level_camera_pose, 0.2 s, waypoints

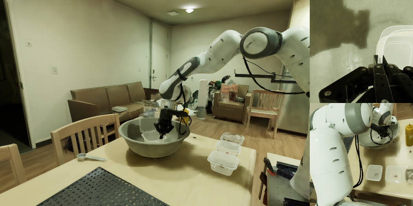R 47 405 840, -17 95 -25, -87 -26 -41, 3. Camera 463, 0 23 97, 100 -2 0
R512601460483595475413474459003

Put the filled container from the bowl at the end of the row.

R515581455487596474421474444000
